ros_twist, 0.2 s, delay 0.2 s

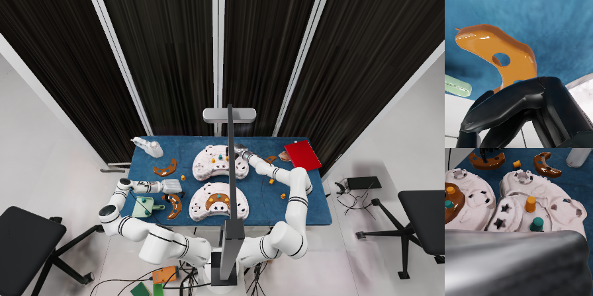R 543 -27 128, -21 68 -71, 94 33 3, 16, tips -12 96 112, -28 114 140, -35 81 101, -52 80 94, -58 82 63. L 316 265 49, -41 -12 -91, 39 -92 -6, 62, tips 11 83 134, 24 132 149, 29 81 93, 42 77 76, 60 72 74. Camera -174 23 1278, 56 -1 -83, 1 -100 2

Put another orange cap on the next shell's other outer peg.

right_twist: {linear: {x: 0.000, y: 0.002, z: -0.001}, angular: {x: 0.00, y: 0.00, z: 0.00}}
right_gripper: {position: 0.000}
right_thumb: {thumb_x: 0.000, thumb_y: 0.000, thumb_z: 0.000}
right_index: {index_x: 0.000, index_y: 0.000, index_z: 0.000}
right_middle: {middle_x: 0.000, middle_y: 0.000, middle_z: 0.000}
right_ring: {ring_x: 0.000, ring_y: 0.000, ring_z: 0.000}
right_little: {little_x: 0.000, little_y: 0.000, little_z: 0.000}
left_twist: {linear: {x: 0.000, y: -0.002, z: -0.002}, angular: {x: 0.00, y: -0.01, z: -0.03}}
left_gripper: {position: 0.070}
left_thumb: {thumb_x: 0.000, thumb_y: 0.000, thumb_z: 0.000}
left_index: {index_x: 0.000, index_y: 0.000, index_z: 0.000}
left_middle: {middle_x: 0.000, middle_y: 0.000, middle_z: 0.000}
left_ring: {ring_x: 0.000, ring_y: 0.000, ring_z: 0.000}
left_little: {little_x: 0.000, little_y: 0.000, little_z: 0.000}
